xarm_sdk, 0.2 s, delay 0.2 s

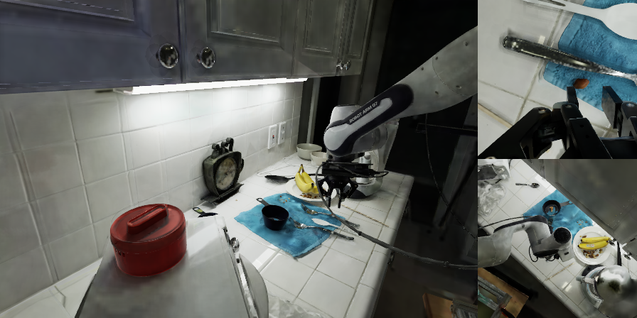R 442 -354 49, -4 0 -100, 98 21 -4, 25. Camera 395 525 506, 41 -85 -34, -90 -44 2
arm.set_servo_cartesian([441.5, -353.9, 49.2, -178.0, -0.3, 102.1])
arm.set_gripper_position(258)

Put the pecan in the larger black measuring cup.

arm.set_servo_cartesian([437.3, -357.4, 40.4, -180.2, 0.0, 103.1])
